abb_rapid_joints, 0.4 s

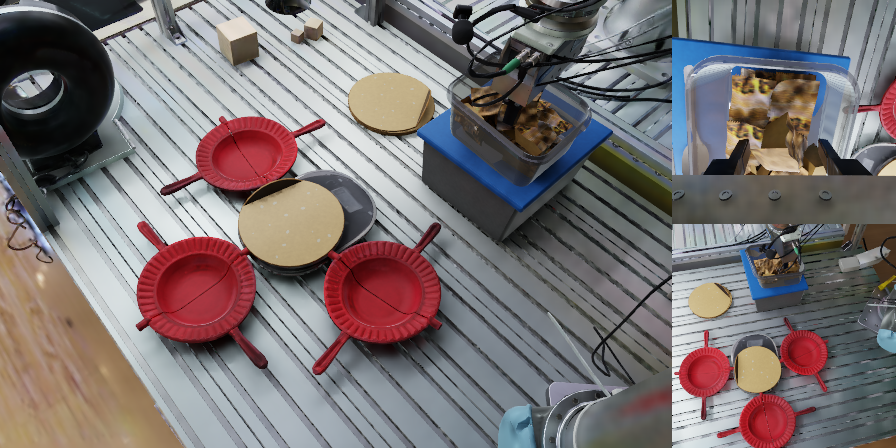R joints -38 -97 99 -92 -89 135, 414 -181 203, 0 0 -100, -13 99 0, 60. Camera 141 399 729, 44 -39 -81, -65 -76 2
MoveAbsJ [-37.6,-96.7,98.7,-91.7,-89.4,135.2], vmax, fine, tool0;
g_MoveTo 60.3;

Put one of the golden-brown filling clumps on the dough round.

MoveAbsJ [-37.6,-96.7,99.4,-92.4,-89.4,135.2], vmax, fine, tool0;
g_MoveTo 62.0;
